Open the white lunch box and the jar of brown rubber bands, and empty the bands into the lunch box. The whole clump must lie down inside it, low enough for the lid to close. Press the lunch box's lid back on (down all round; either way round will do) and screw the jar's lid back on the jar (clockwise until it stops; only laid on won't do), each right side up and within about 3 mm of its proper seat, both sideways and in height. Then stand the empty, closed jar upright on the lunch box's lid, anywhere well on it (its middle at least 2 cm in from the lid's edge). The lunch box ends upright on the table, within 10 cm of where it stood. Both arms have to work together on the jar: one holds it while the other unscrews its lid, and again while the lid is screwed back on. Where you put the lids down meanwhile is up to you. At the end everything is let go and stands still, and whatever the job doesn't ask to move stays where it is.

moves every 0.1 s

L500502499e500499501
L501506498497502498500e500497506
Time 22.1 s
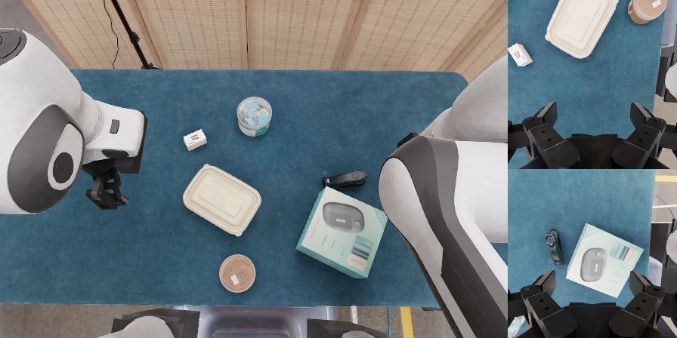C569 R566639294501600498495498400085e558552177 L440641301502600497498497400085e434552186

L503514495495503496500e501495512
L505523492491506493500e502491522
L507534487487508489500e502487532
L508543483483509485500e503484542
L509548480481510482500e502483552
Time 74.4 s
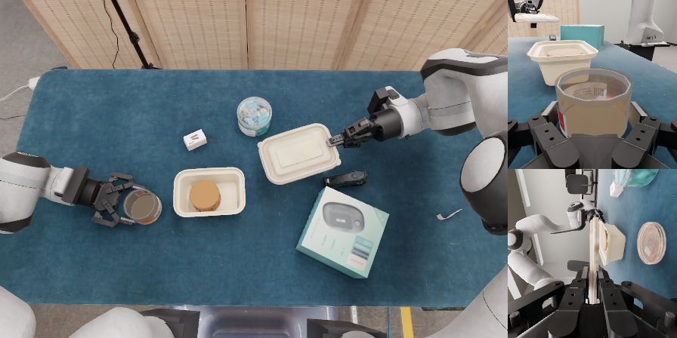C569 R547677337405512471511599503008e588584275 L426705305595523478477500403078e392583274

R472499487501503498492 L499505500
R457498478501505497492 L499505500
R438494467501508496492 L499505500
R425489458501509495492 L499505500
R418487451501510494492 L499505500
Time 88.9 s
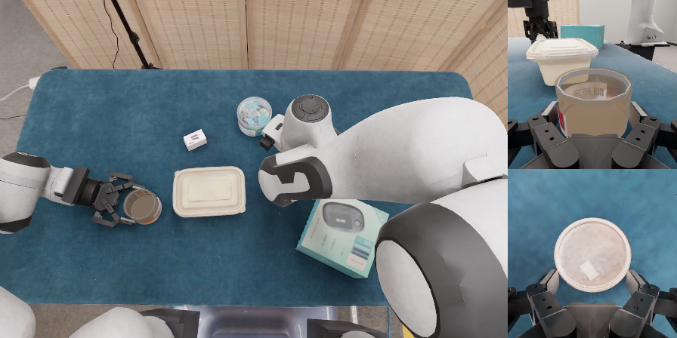C569 R526709331500600501565499576078e550560259 L426705305595523478477500403078e392583274

R499503500499500500507 L499505500
R501503498499500500507 L499505500
R503503496 L499505500
R504502496 L499505500
R505500496 L499505500
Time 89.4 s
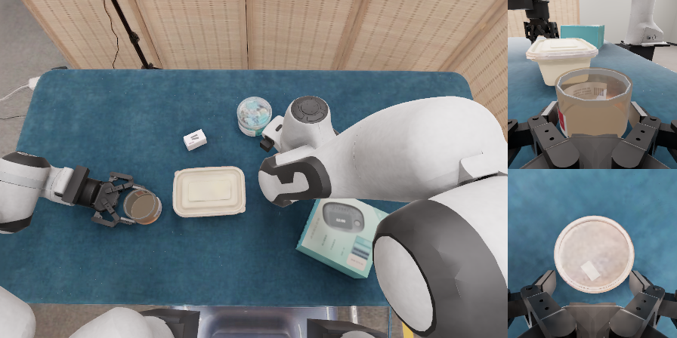C569 R526710330500600500565500576085e550561259 L426705305595523478477500403078e392583274

R505499497 L499505500
R505499497 L499505500
R505499497 L499505500
R504499497 L499505500
R504499497 L499505500
R504499497 L499505500
R504499497 L499505500
R503498497 L499505500
R501498497 L499505500
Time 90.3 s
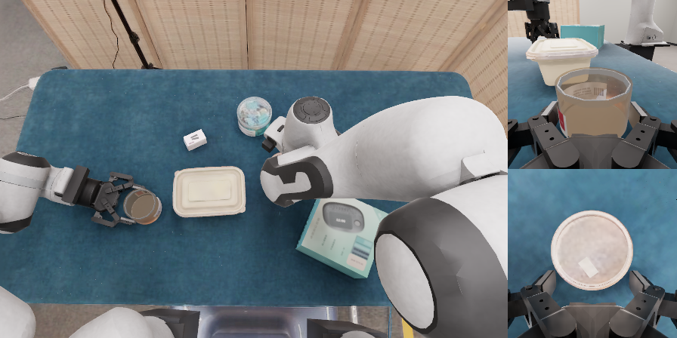C569 R527711329500600499565500576085e551561259 L426705305595523478477500403078e392583274

R500497498 L499505500
R499497499 L499505500
R499497499 L499505500
R499497500 L499505500
R499497500 L499505500
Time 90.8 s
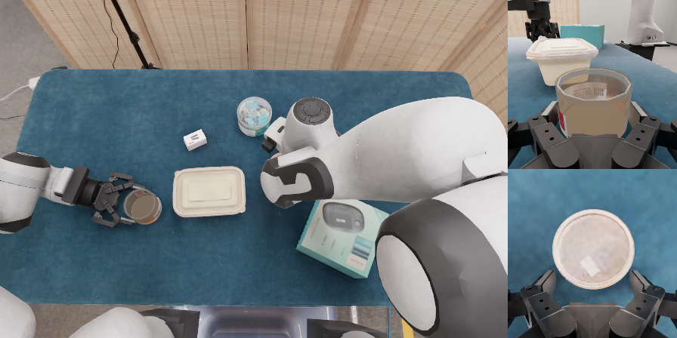C569 R527710329500600500565500576085e551561259 L426705305595523478477500403078e392583274

R500498500 L499505500
L499505500
L499505500
L499505500
L499505500
L499505500
L499505500
R499504500 L499505500
R499507500 L499505500
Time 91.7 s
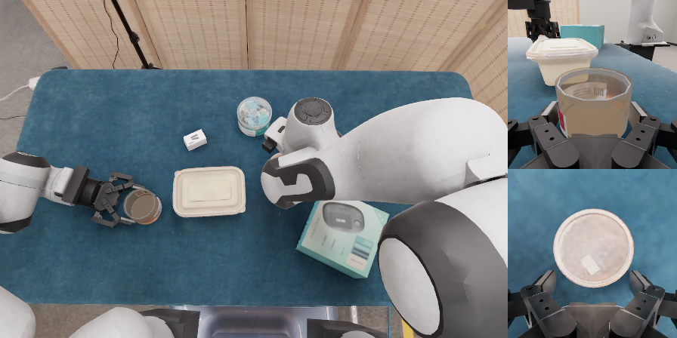C569 R527710329500600500565500576085e551560259 L426705305595523478477500403078e392583274

R499507500 L499505500
R499507501 L499505500
R497506504 L499505500
R494506507 L499505500
R492505509 L499505500
R490505512 L499505500
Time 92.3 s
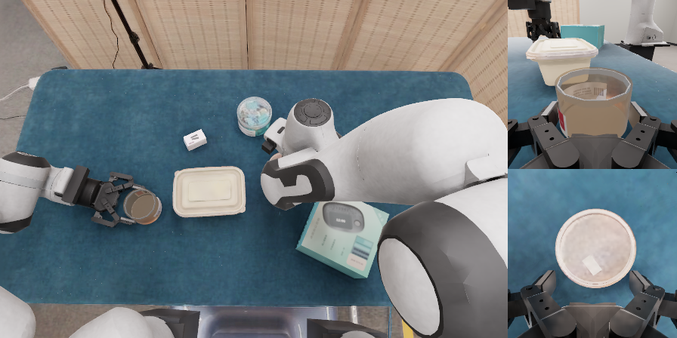C569 R526710329500600500565500576085e551560259 L426705305595523478477500403078e392583274

R491505512 L499505500
R492506510 L499505500
R494507508 L499505500
R495508507 L499505500
R496507506498501500460 L499505500
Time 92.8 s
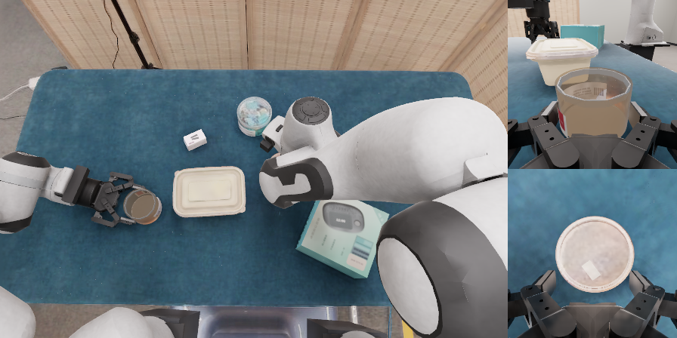C569 R525710330499600501564500577083e551561259 L426705305595523478477500403078e392583274

R496507506498501500460 L499505500
R496507505498501500460 L499505500
R496509505498501500460 L499505500
R496510504498501500460 L499505500
R496510504498501500460 L499505500
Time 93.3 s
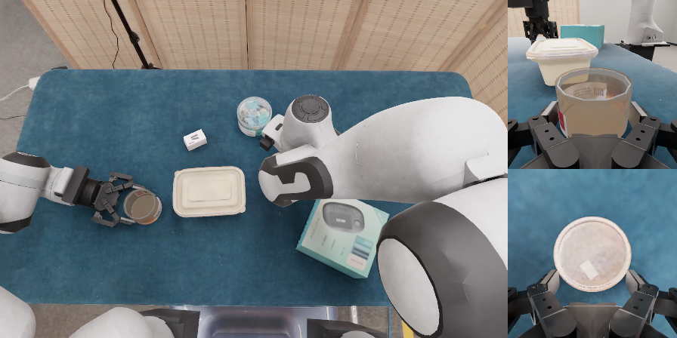C569 R525709331500600501564500577077e551560259 L426705305595523478477500403078e392583274

R496510504 L499505500
R496510504 L499505500
R496510504 L499505500
R496510504 L499505500
R496510504 L499505500
R496510504 L499505500
R496510504 L499505500
R496510504 L499505500
R496510504 L499505500
R496510504 L499505500
R496510504 L499505500
R497505503 L499505500
R497500503 L499505500
R498494502 L499505500
R499487501 L499505500
R501483499 L499505500
R503480497 L499505500
R503482496 L499505500
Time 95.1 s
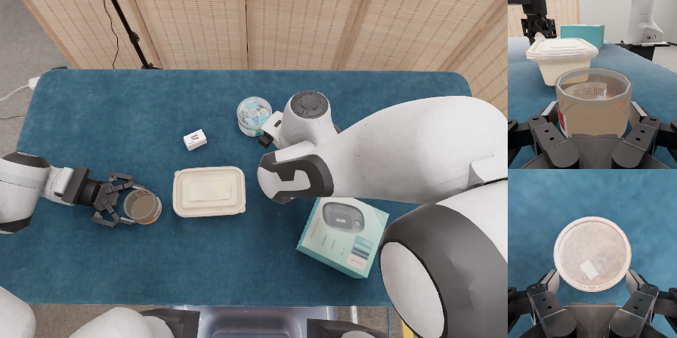C569 R525707332499600501564499577077e551560258 L426705305595523478477500403078e392583274

R503485495 L499505500
R502489494 L499505500
R502492493 L499505500
R503493493 L499505500
R503493493 L499505500
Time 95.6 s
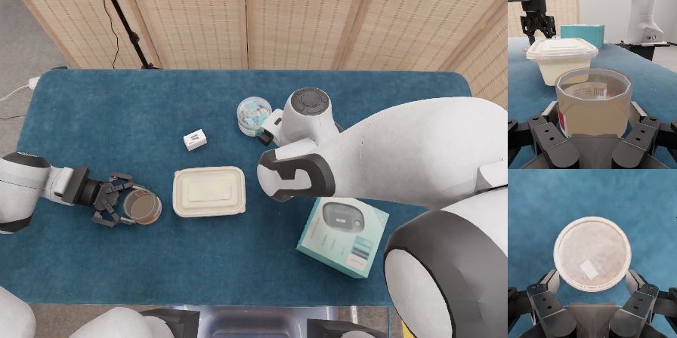C569 R525705332500600500565500576077e551559257 L426705305595523478477500403078e392583274

R503493494 L499505500
R502494496 L499505500
R501496497 L499505500
R501499497 L499505500
R501501497 L499505500
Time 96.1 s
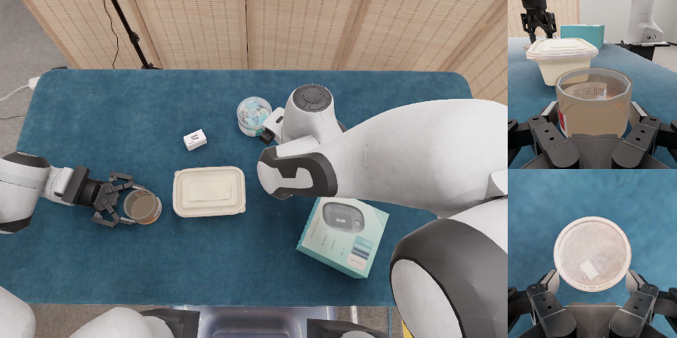C569 R525703331500600499565501576077e552558255 L426705305595523478477500403078e392583274

R500502498 L499505500
L499505500
L499505500
R499500502 L499505500
R500500502 L499505500
R500500502 L499505500
R499500502 L499505500
R499500502 L499505500
R499500502 L499505500
R498494502 L499505500
R496488502 L499505500
R490472500 L499505500
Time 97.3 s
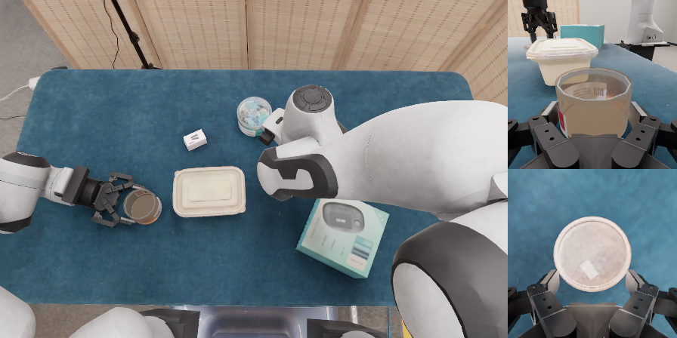C569 R525702330499600500565501576077e552557253 L426705305595523478477500403078e392583274

R485457497 L499505500
R471452490499496499490 L499505500
R458451485499492499490 L499505500
R442465480499487499490 L499505500
R430480476499483499490 L499505500
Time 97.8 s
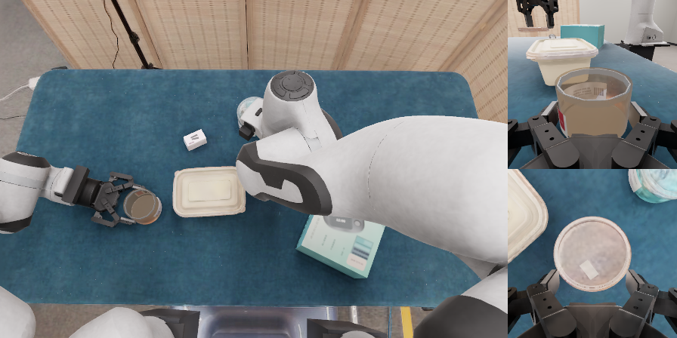C569 R511687327498600501558500582077e550552244 L426705305595523478477500403078e392583274

R424492475498481499490 L499505500
R422499476498480498490 L499505500
R423502479498480498490 L499505500
R423504483499479497490 L499505500
R422505485498480497490 L499505500
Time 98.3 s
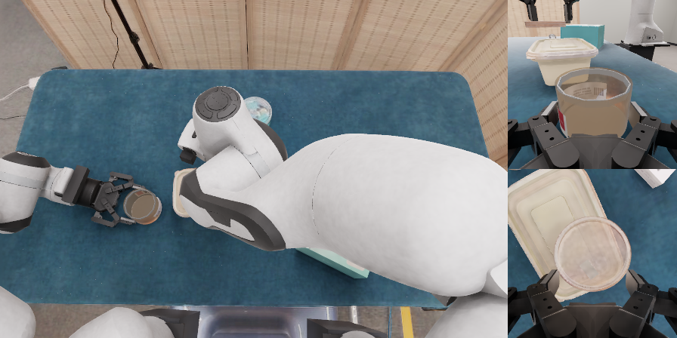C569 R481684316498600501534500594077e544553243 L426705305595523478477500403078e392583274

R421506486498480497490 L499505500
R421507487498480498490 L499505500
R420509487499480498490 L499505500
R425512489499483497490 L499505500
R430516490499485497490 L499505500
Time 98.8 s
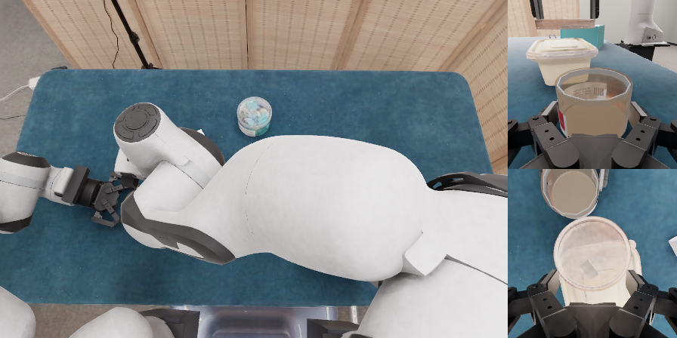C569 R453683308497600501509499600077e535558248 L426705305595523478477500403078e392583274

R436519493499488497490 L499505500
R440522494499490497490 L499505500
R452521498499493497490 L499505500
R463519500499496497490 L499505500
R477515504500499497490 L499505500
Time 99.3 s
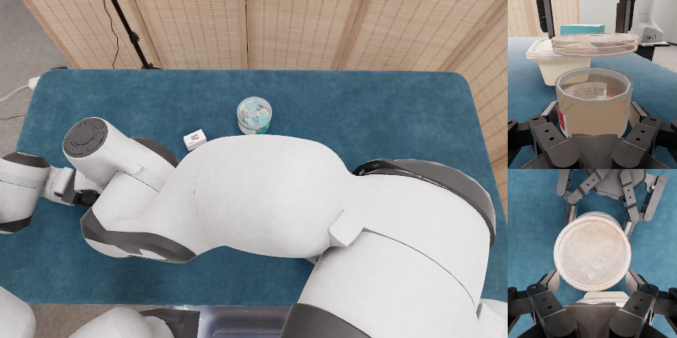C569 R435687304497600499495500600077e527565254 L426705305595523478477500403078e392583274

R488511507500500497490 L499505500
R494509507500501497490 L499505500
R497507506501501497490 L499505500
R498507505501501497490 L499505500
R499507505501501496490 L499505500
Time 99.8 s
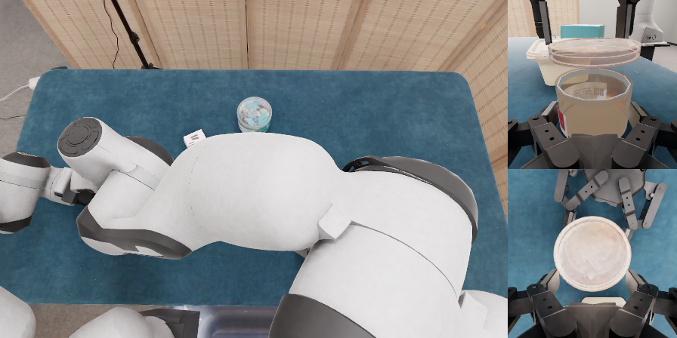C569 R433688305498600500495500600077e525567255 L426705305595523478477500403078e392583274

R498507504500502497490 L499505500
R497505503 L499505500
R498504502 L499505500
R499501501 L499505500
L499505500
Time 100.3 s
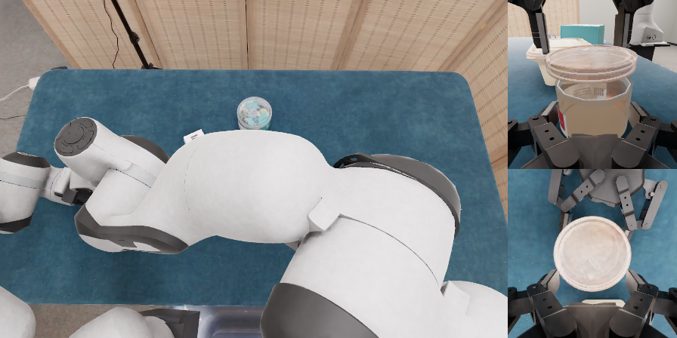C569 R432690305500600499496501600077e524569257 L426705305595523478477500403078e392583274

R501498500 L499505500
R502498500 L499505500
R502499500 L499505500
R503499500 L499505500
R502498500 L499505500
R502498499 L499505500
R502498499 L499505500
R502498499 L499505500
R502502498501499500490 L499505500
R503507496502499500490 L499505500
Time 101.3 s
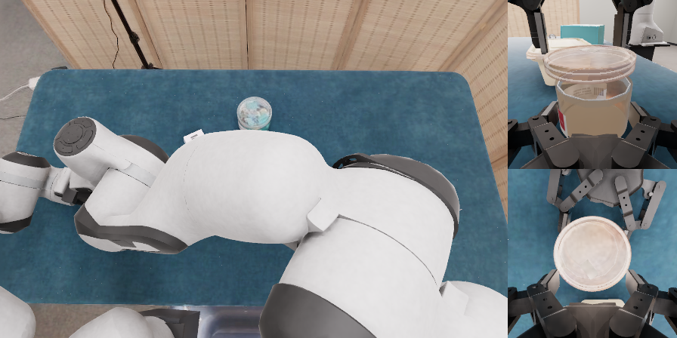C569 R432690306500600500496500600077e523569257 L426705305595523478477500403078e392583274

R503510495503500501490 L499505500
R503513495 L499505500
R502514496 L499505500
R501513498 L499505500
R500513499 L499505500
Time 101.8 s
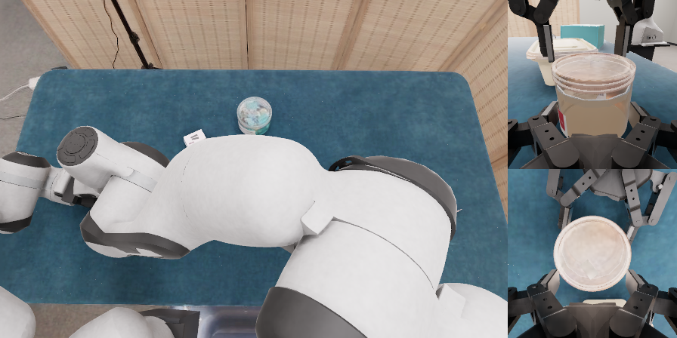C569 R434693304502600501496499600077e523569256 L426705305595523478477500403078e392583274

R498513499 L499505500
R497514499 L499505500
R496515499 L499505500
R495513499 L499505500
R496512499 L499505500
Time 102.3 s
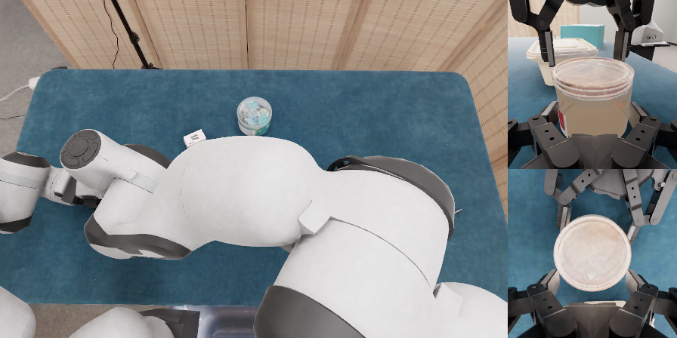C569 R434694304501600502496498600077e522570257 L426705305595523478477500403078e392583274

R497511499 L499505500
R497511499 L499505500
R498511499 L499505500
R499510499 L499505500
R501509499 L499505500
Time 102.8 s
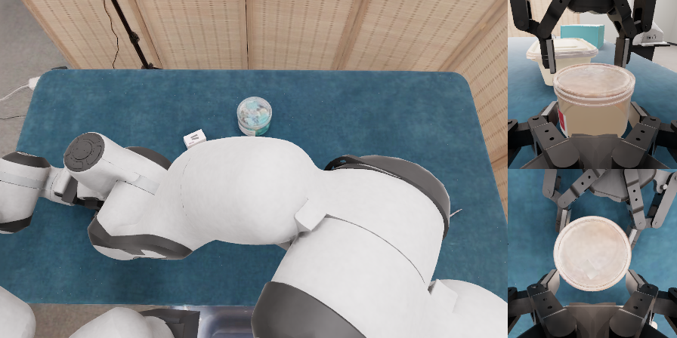C569 R433697304499600502496498600077e522571257 L426705305595523478477500403078e392583274

R501504499 L499505500
L499505500
L499505500
L499505500
L499505500
L499505500
R501500498500505500490 L499505500
R501500497500511500490 L499505500
R500499495500518500490 L499505500
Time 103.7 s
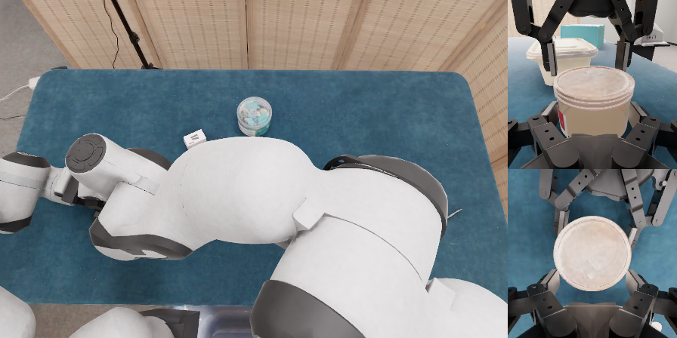C569 R433697304499600502502498600077e522571257 L426705305595523478477500403078e392583274

R500499494500522500490 L499505500
R500499493499525500490 L499505500
R499499493499527500490 L499505500
R499499493499528500490 L499505500
R499499493499528500490 L499505500
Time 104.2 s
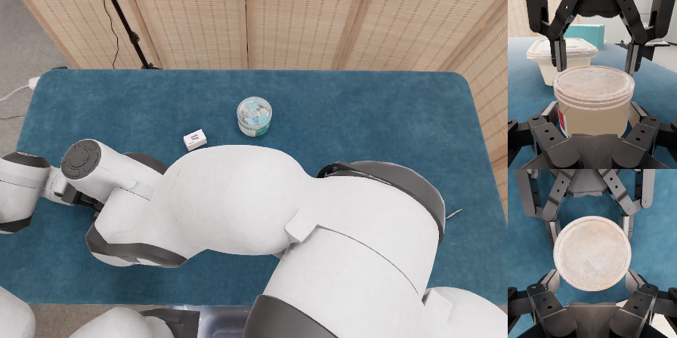C569 R432697302501600503532497595076e520570255 L426705305595523478478500403078e392583274

R498499493499528500490 L499505500
R498499493499528501490 L499505500
R497499493498528501490 L499505500
R497499494498528501490 L499505500
R497499494498528501490 L499505500
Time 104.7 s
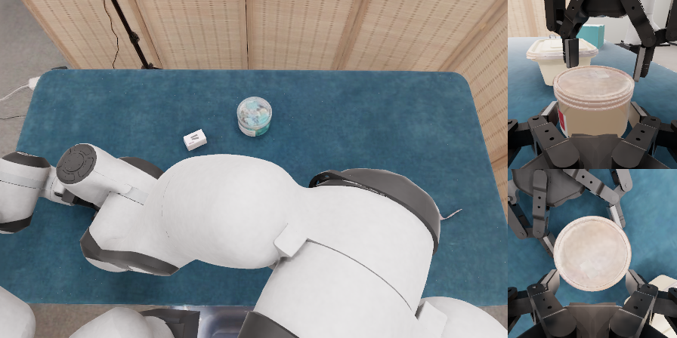C569 R431697300501600503562497578076e518570253 L426705305595523478478500403078e392583274

R496499494499529500490 L499505500
R496499494499529500490 L499505500
R496499495498529500490 L499505500
R495499495498528500490 L499505500
R495499496498528500490 L499505500
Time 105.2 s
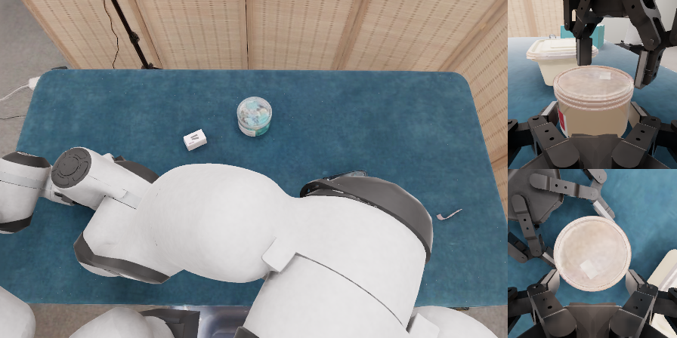C569 R430697299501600503585497552076e516570250 L426705305595523478477500403078e392583274

R495499496498528500490 L499505500
R494499496498529500490 L499505500
R494499497498529500490 L499505500
R494499497497529500490 L499505500
R494499497497527499490 L499505500
